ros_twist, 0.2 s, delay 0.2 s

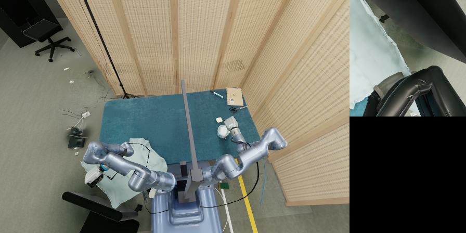R 354 -401 195, -1 0 -100, 97 23 0, 93, tips -42 78 131, -47 159 132, -52 85 92, -53 85 63, -65 89 49. L 40 550 248, -14 22 -97, -30 92 25, 10, tips 7 92 111, 28 109 141, 33 71 96, 41 79 75, 56 80 64. Camera -157 47 1321, 50 -2 -86, -9 -100 -3

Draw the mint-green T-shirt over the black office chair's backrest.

right_twist: {linear: {x: 0.000, y: 0.000, z: 0.000}, angular: {x: 0.00, y: 0.00, z: 0.00}}
right_gripper: {position: 0.098}
right_thumb: {thumb_x: 0.000, thumb_y: 0.000, thumb_z: 0.000}
right_index: {index_x: 0.000, index_y: 0.000, index_z: 0.000}
right_middle: {middle_x: 0.000, middle_y: 0.000, middle_z: 0.000}
right_ring: {ring_x: 0.000, ring_y: 0.000, ring_z: 0.000}
right_little: {little_x: 0.000, little_y: 0.000, little_z: 0.000}
left_twist: {linear: {x: -0.132, y: 0.047, z: 0.050}, angular: {x: 0.03, y: 0.07, z: 0.22}}
left_gripper: {position: 0.000}
left_thumb: {thumb_x: 0.000, thumb_y: 0.000, thumb_z: 0.000}
left_index: {index_x: 0.000, index_y: 0.000, index_z: 0.000}
left_middle: {middle_x: 0.000, middle_y: 0.000, middle_z: 0.000}
left_ring: {ring_x: 0.000, ring_y: 0.000, ring_z: 0.000}
left_little: {little_x: 0.000, little_y: 0.000, little_z: 0.000}
